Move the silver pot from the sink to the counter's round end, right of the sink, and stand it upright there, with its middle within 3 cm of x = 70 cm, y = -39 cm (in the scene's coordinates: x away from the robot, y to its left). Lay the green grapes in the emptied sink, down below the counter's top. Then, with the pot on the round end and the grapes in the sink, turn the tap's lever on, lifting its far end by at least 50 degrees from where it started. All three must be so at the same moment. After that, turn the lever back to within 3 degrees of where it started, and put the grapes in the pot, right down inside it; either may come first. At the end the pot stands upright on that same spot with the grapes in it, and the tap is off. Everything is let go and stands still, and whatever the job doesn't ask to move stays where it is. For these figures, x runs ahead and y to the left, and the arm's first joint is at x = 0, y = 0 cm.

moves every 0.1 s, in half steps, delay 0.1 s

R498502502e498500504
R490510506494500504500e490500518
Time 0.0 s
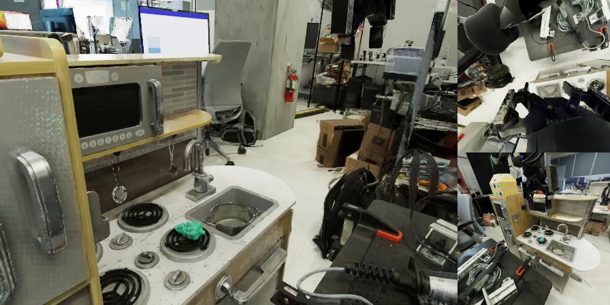C521 R560508388519598510423521440084e613402290

R478522512488500508500e478500538
R462536522480500512500e461502563
R448550539472500516500e443506589
R435566555468502520500e423514613
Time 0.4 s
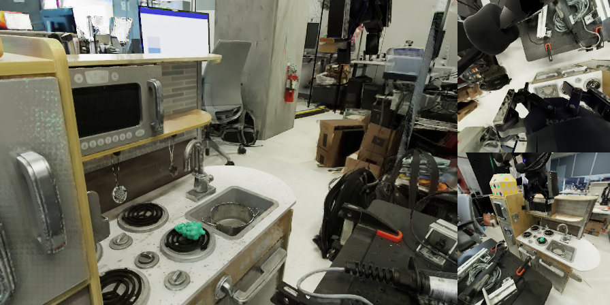C521 R558511388515599505422515439084e611402294

R427582573466502522500e406526633
R423598587466502522500e390542645
R423614603470502522500e376560652
R425628617474502522500e366580652
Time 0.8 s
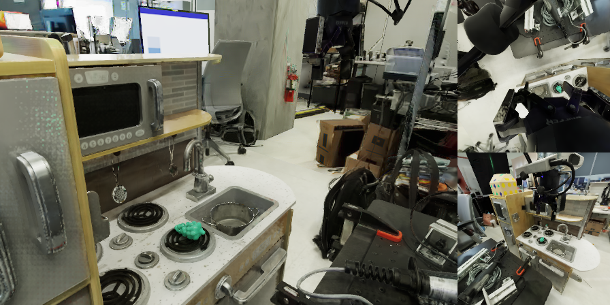C521 R549522395503599488420495441084e600405310

R430640631482500520500e356602644
R434650641490498518500e352624634
R440658647498496516500e354642622
R444662649506492514500e357660606
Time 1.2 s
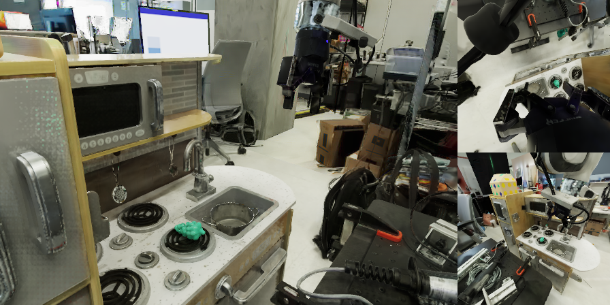C521 R541542411490597477420478444084e583417329

R448662649514486512500e365674588
R452660643520480508500e375684570
R450654633524474506500e389688553
R448646621528468504500e402690537
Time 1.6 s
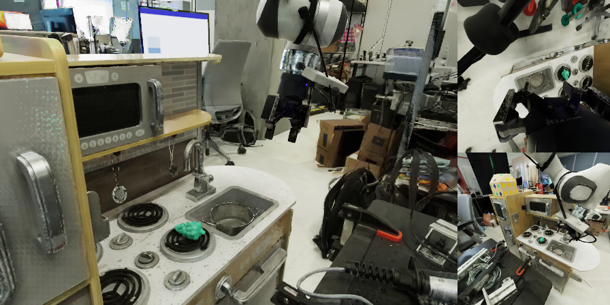C521 R535566429482597481424474441084e565439341

R445638605528464502500e420686525
R443628589528460500500e436676513
R443618573526460500500e450664507
R445604557524462500500e464646500
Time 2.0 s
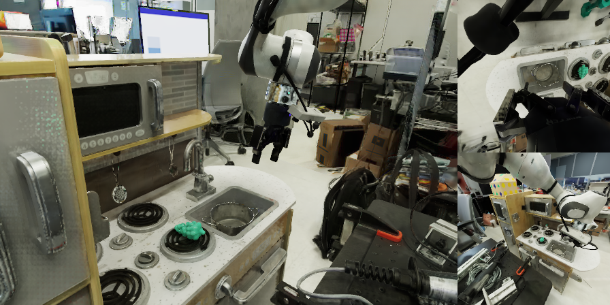C521 R528585441482598490434480427084e553462345

R451588543520464500500e476624498
R458568533516470500500e486598498
R470544524512478500500e494568500
R482522520508486500500e500542502
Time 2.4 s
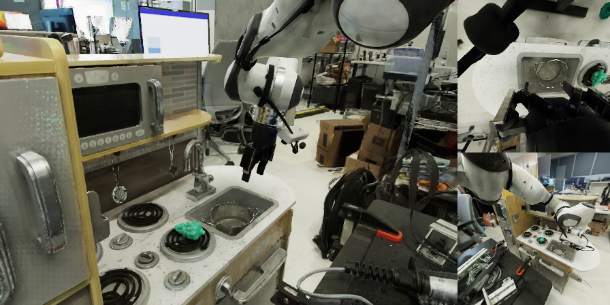C521 R521599445483598496446487417084e549478344

R488506518506492502500
R492498516504494502500
R494496514
R494498512
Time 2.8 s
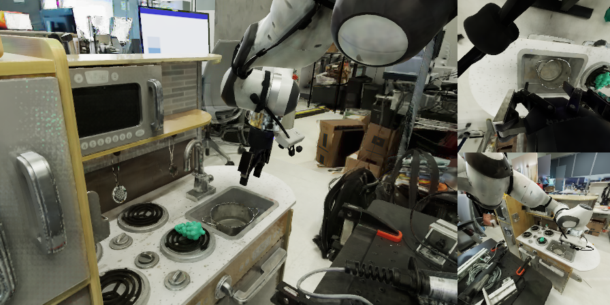C521 R520601446484599497449489415084e548482344

R496500510
R496500508
R498502504
hold
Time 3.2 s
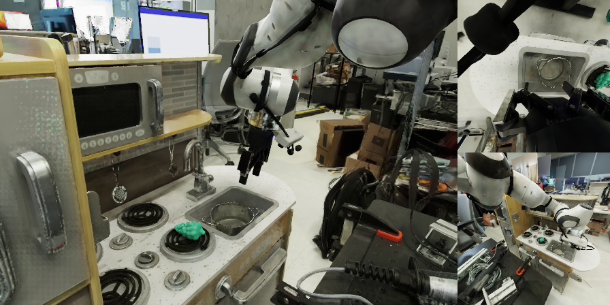C521 R520600447483599498450490414084e548483344

hold
hold
hold
hold
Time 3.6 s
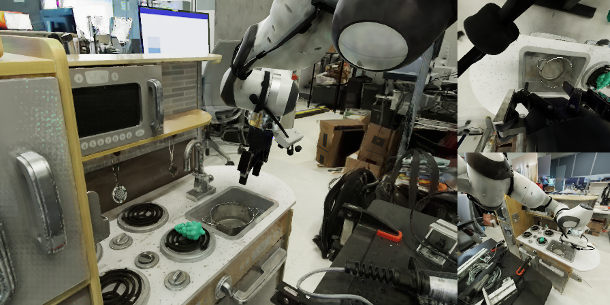C521 R519601448483599498450490414084e549483344

hold
hold
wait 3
R496528500500500500460
R492558500500500500460
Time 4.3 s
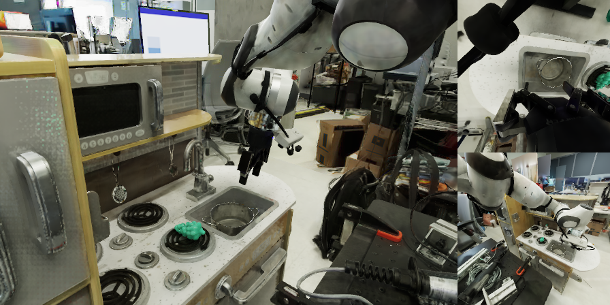C521 R519601448483598498451489414083e549484345

R492562502500500500460
R490578504500502500460
R488578508502502500466
R484574512504504500476
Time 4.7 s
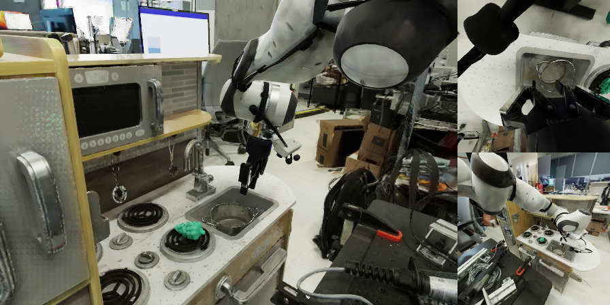C521 R519609446483598496452488413047e550489346

R486554514504506500486
R486546514504506500495e528534522
R486538514504508500500e528528522
R488534514504508500500
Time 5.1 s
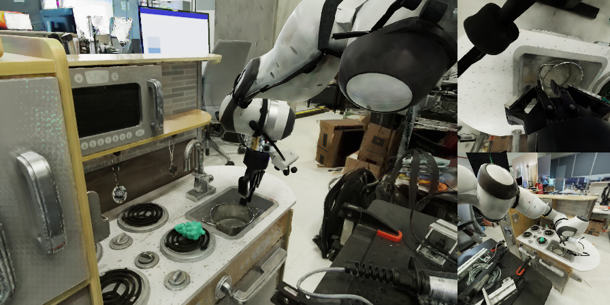C521 R518617446482598495453488413028e553496348

R490528516504506500500
R492528514504506498500
R494528512504506496500
R494528510504506496500
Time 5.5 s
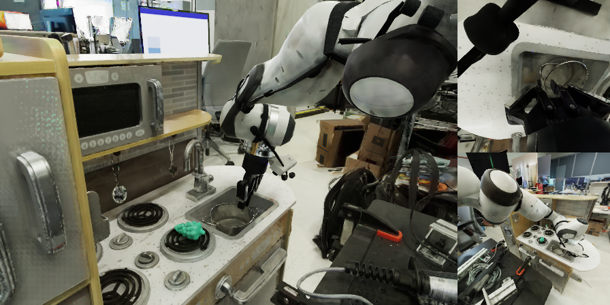C521 R517621447481598495452487413027e556499350

R496528508504506496500
R496526508504506496500e520516512
R498518508504504496500e516510512
R496510510504506498500
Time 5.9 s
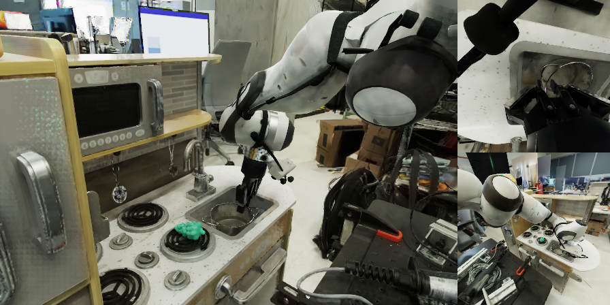C521 R517624447482598496452487413027e558502351

R496502510504506498500
R496500508504506498500
R496502506504506496500
R496502502
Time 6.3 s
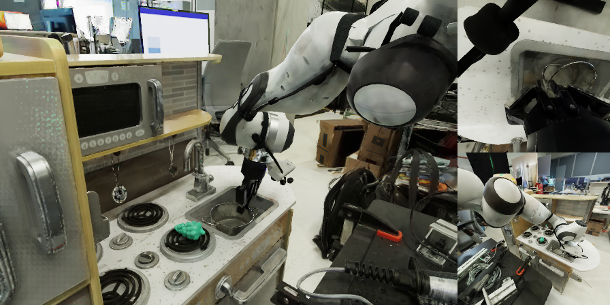C521 R516625448481598497452488413027e560502352

hold
hold
hold
hold
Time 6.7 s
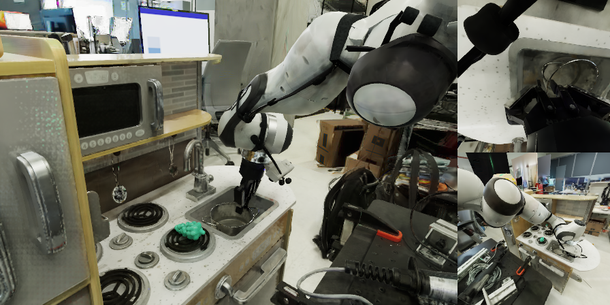C521 R516625448482598498450489414027e559503352

hold
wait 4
R502500500500500500473
R502500500500500500473
R502500500500500500476
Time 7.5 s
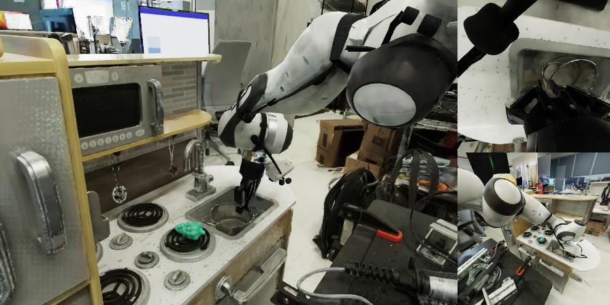C521 R516625448483598498450489414019e559503352

R502500498500498500486
R502500498500498500494
R500500498500498500494
R500500500500498500494
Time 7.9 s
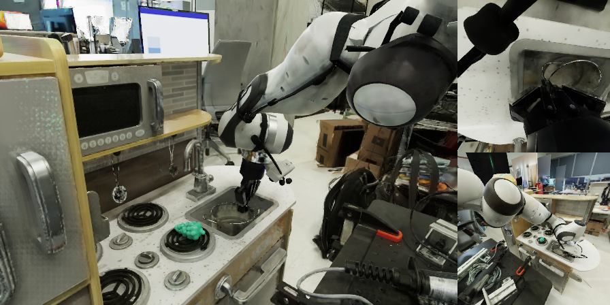C521 R516625448483598498450489414006e559502352

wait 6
R500460500500506500494
R500420500500512500494
R502378500500518500494
R502348496498524500494
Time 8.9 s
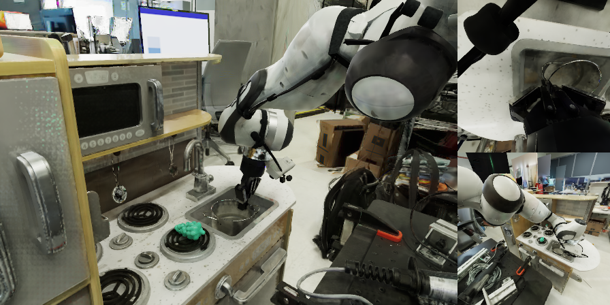C521 R516621449483598499449490415006e558499352

R520354502496534500494
R540374505494542500494
R564418517494550500494
R578454529494554502494
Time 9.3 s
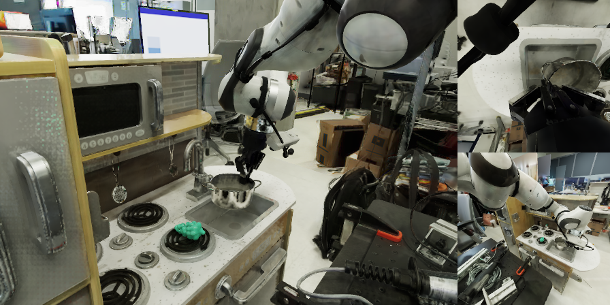C521 R518601454483598503438491422006e554484350

R562480521494544502494
R558492529496542502494
R557494539496544504494
R549492541498540504494
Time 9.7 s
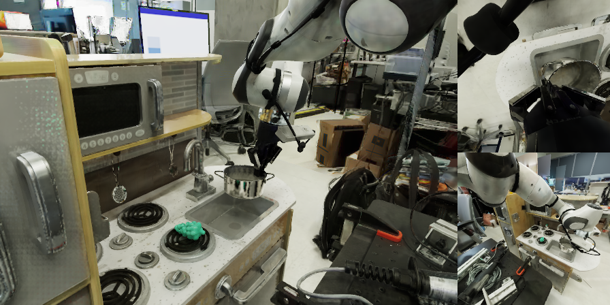C521 R529598458484599505424491435006e555480351

R555494551498542504494
R557498557500546504494
R547500553500540504494
R549504559500542502494
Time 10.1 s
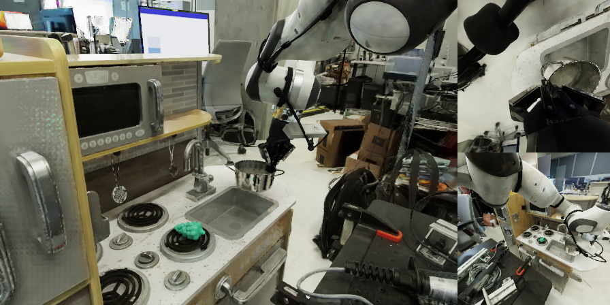C521 R539597464485599507414490451006e559481354

R551504563500544502494
R541506557500538502494
R543512557500540504494
R541516555500542504494
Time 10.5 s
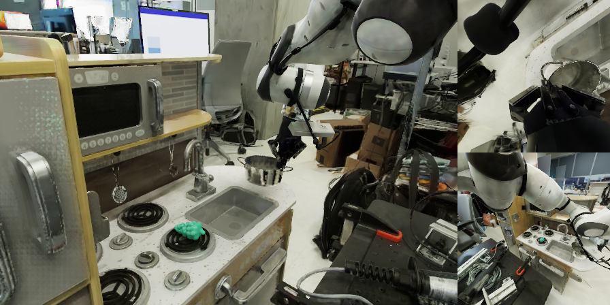C521 R548597472487599510406491467006e563484358

R533516548498538504494
R520528538498532502494
R506536528498526502494
R498540520500520502494
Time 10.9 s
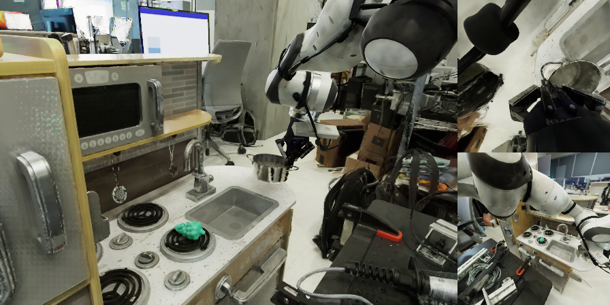C521 R555599477488599512402490483006e568488361

R494540516500516502494e532544514
R494532516500514502494e530538512
R494526518502514502494
R496520520502514504494
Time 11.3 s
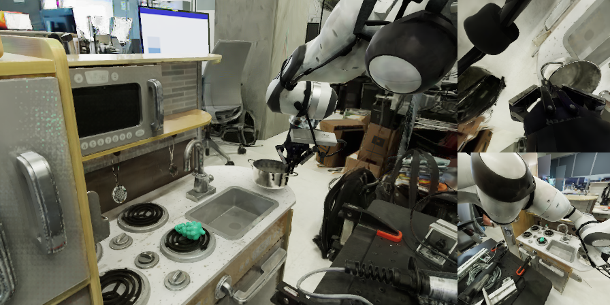C521 R556605478489599512401490489006e571493362

R496520518502514502494
R496522518502512502494
R494518516502510502494
R494514514502508502494
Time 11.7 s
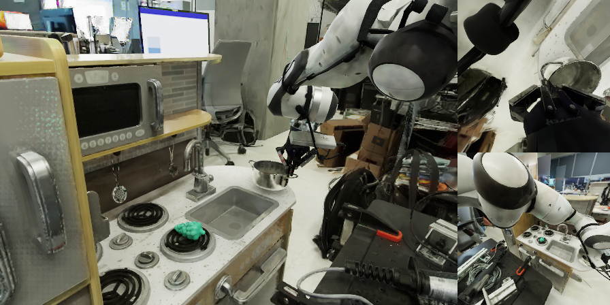C521 R557607479489599512401490492006e573496363

R492510512502508502494
R492506510502508502494
R492504510502506500494
R492504510502506500494
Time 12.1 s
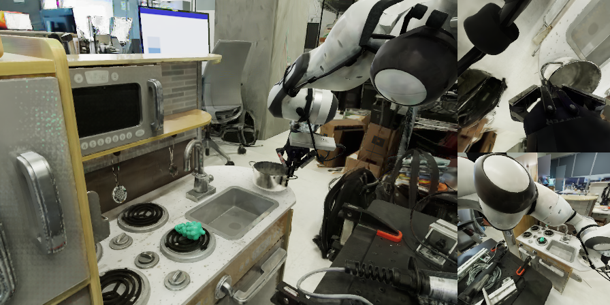C521 R557608480489599513401490493006e574497363

R494506508
R498506506
R500504502e510500504
hold
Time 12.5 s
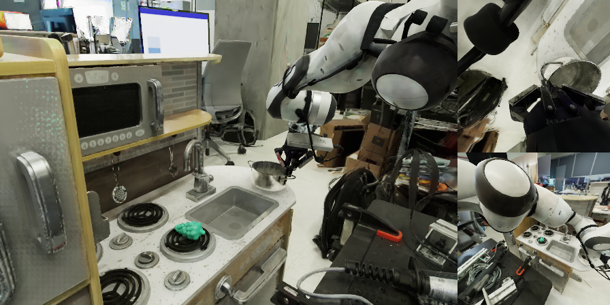C521 R556609481489598514401490496006e575499363

hold
R498498496
R498498494
R498496494
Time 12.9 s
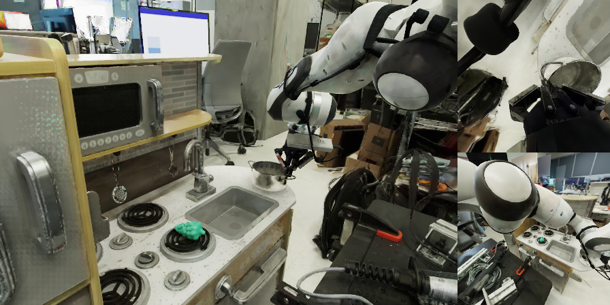C521 R556609481489598514401490496006e576499364

R498498494
R500498494
R502496496
R504496496
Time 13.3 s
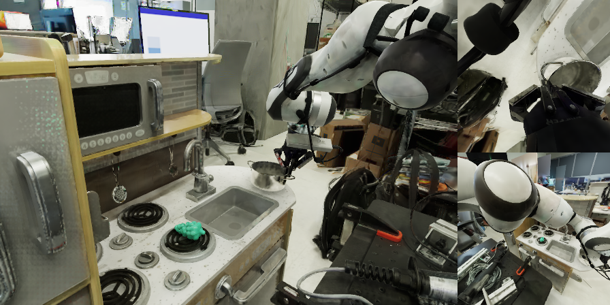C521 R555609481489598514401489496006e576499364

R504498496
R502496498
hold
hold
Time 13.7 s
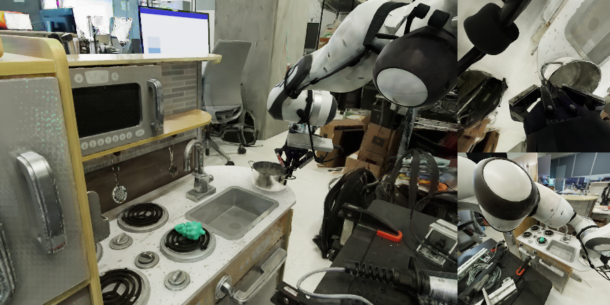C521 R556609481489598514401489496006e576498364

hold
hold
hold
hold
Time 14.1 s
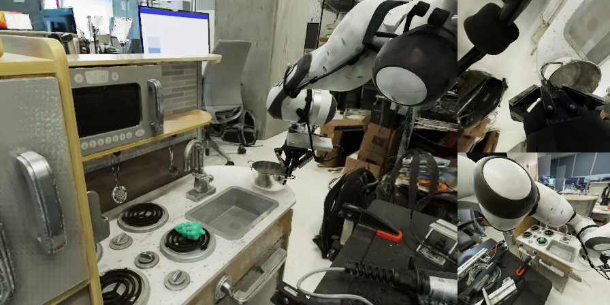C521 R555609481489598514401489496006e576498364

hold
hold
R502500502500498500540
R502500502500498500540
R502500502500500500540
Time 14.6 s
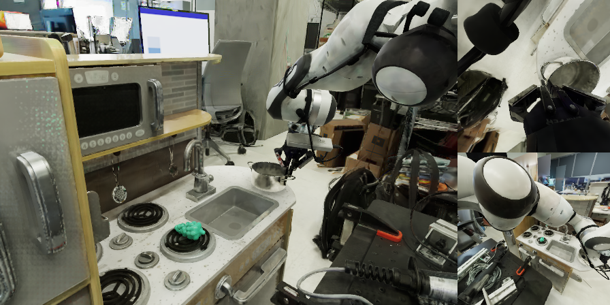C521 R555609481489598513401489496013e576498364

R502502502500500500540
R502502500500500500539
R502504500500500500530
R502504500500500500521
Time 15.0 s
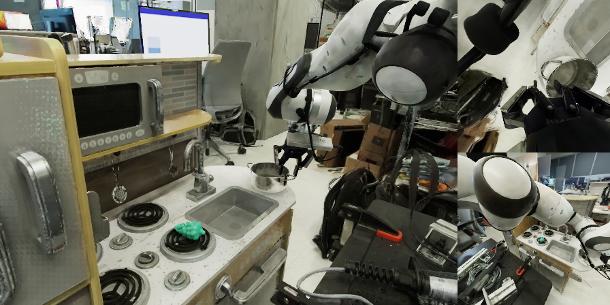C521 R555608481489598514401490496050e576498364

R502504500500500500512
hold
hold
hold
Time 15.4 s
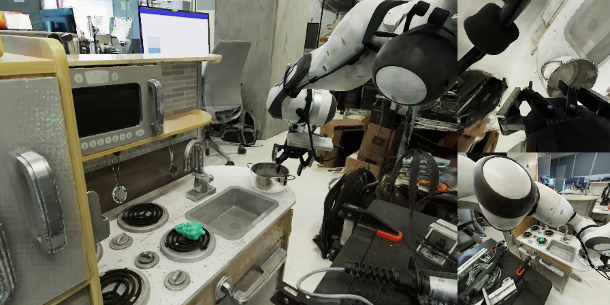C521 R556608481489598514401490496067e575497364

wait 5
R498460500
R496418500
R480388478500494500500
R459370453500490502500
R441400423498484502500
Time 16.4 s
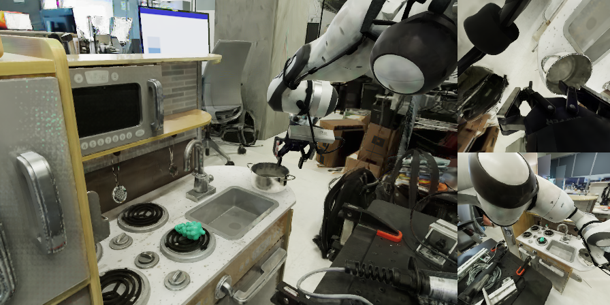C521 R556600483490598516401491493067e573492363

R433436399498480502500
R435470389498476500500
R459490413498484500500
R459498417500484500500
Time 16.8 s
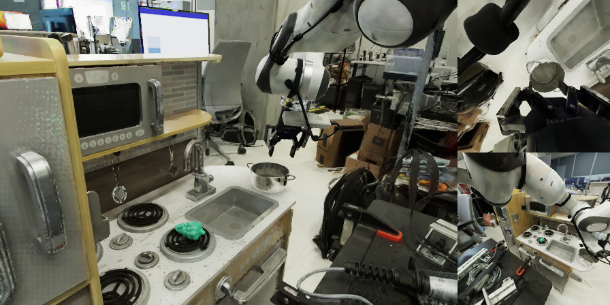C521 R546590473489598515402492482067e562478357

R457498419502482502500
R445496413502478502500
R453492429502484502500
R449488427502484502500
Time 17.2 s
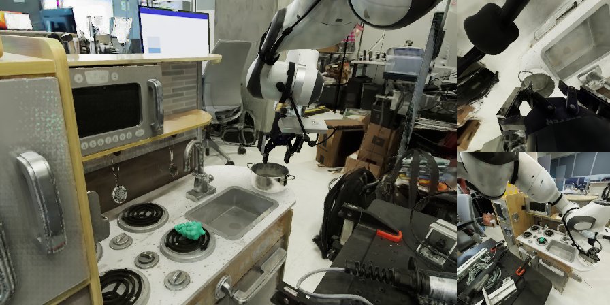C521 R540592464490598514404494472067e556473351

R445488423502482504500
R439490415502480504500
R453490431502484504500
R451490427502484502500
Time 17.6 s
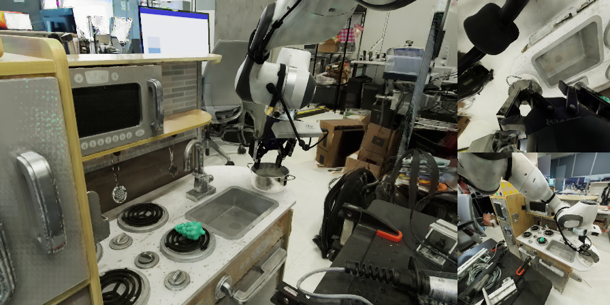C521 R532593455489598514408495462067e552469346

R449490425502482502500
R441490417504478502500
R453488433502484504500
R451488429502484504500
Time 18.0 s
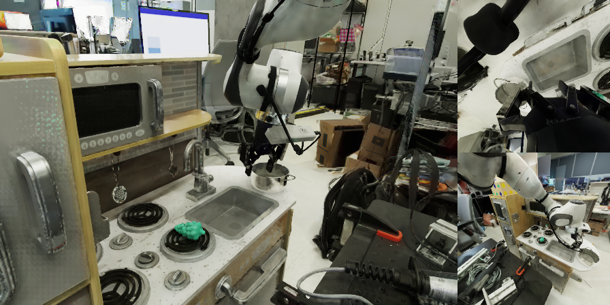C521 R525593446489598514412497453067e548466341

R449488425502482502500
R443490417504478502500
R455488433502484502500
R451490429502484502500
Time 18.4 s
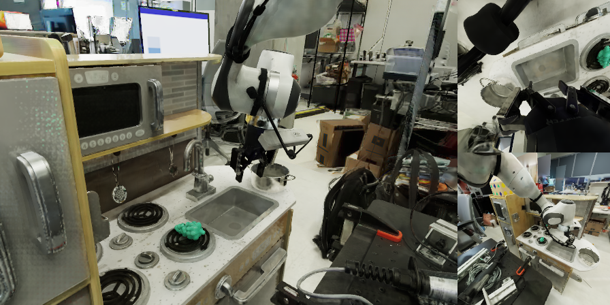C521 R518594437488598514417498444067e545463336

R451490427504482502500
R443490419504478502500
R457488433502484502500
R453488429502482502500
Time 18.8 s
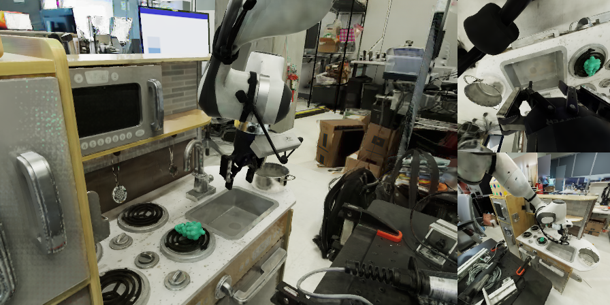C521 R510595429487598514423499436067e543462331

R451488427502480502500
R445490419504478502500
R457488435504484502500e489474460
R455490431504482502500e487476458
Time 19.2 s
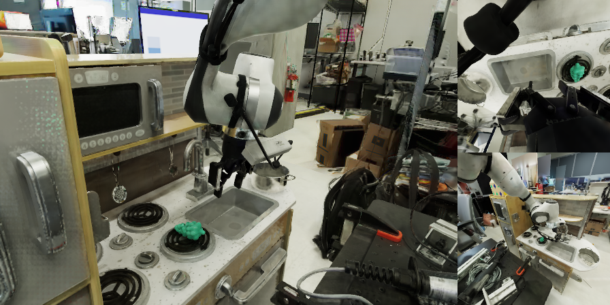C521 R503595420486598514430500428067e541460326

R453490429504480502500
R451490427504480500500
R459488437502484500500
R463488442502486502500
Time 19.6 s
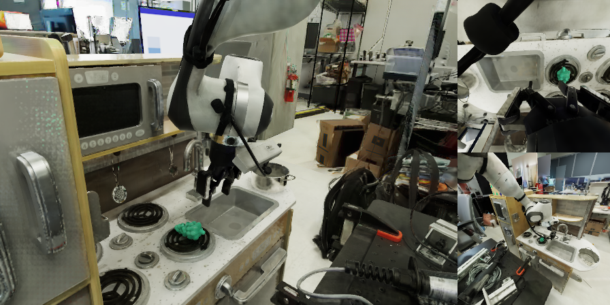C521 R495596411486598514438502422067e538460321

R469488448502486502500
R473488454502488502500
R477488458502490502500
R479486460502492502500
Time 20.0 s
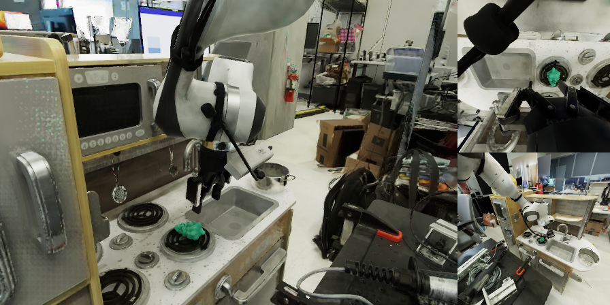C521 R490597405485598514443503418067e537460317

R484486464502492502500
R486486468500494502500
R488486468500494500500
R488486470
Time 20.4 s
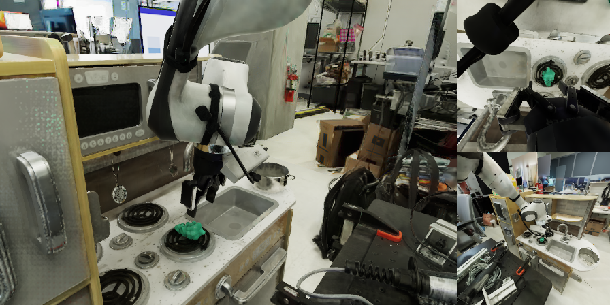C521 R488597402485598514446503416067e537459316

R488488468500494500500
R492488474
R496488478
R500488482
